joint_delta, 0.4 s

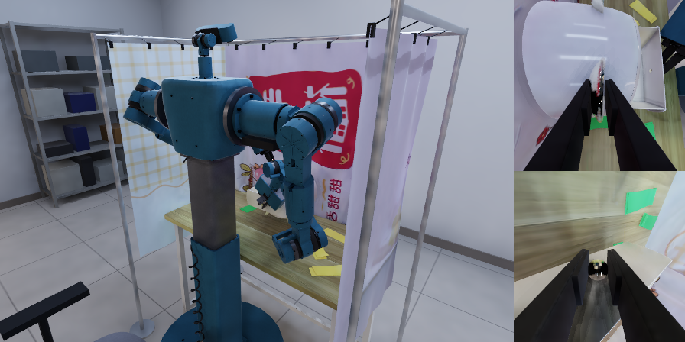R joints 107 -95 29 109 15 -83 71, 293 -1 133, 22 57 -79, -1 81 58, 18. L joints 34 94 -49 -87 -58 100 25, 464 75 266, 0 -53 -85, -100 -2 1, 12. Camera -692 -782 750, 72 60 -34, 64 -77 0

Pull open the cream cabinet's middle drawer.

R494501496506496499502487 L500500500500500500500495
